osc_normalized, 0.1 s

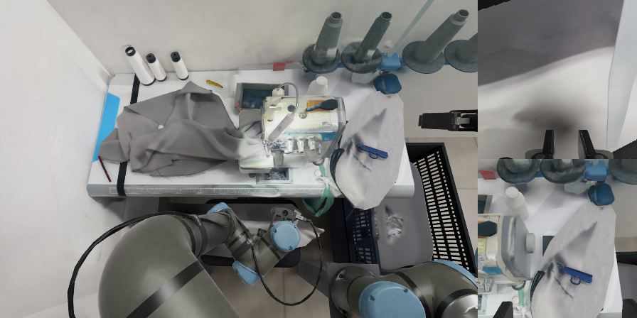R 374 -367 592, 47 0 -88, 0 -100 0, 88. L 156 -71 74, 0 0 -100, -29 -96 0, 22. Camera 146 7 1041, 32 6 -95, 1 -100 -6

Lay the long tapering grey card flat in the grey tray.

[0.000, 0.000, 0.000, 0.000, 0.000, 0.000, -1.00, -0.010, -0.057, -0.016, 0.001, 0.001, -0.007, 0.48]
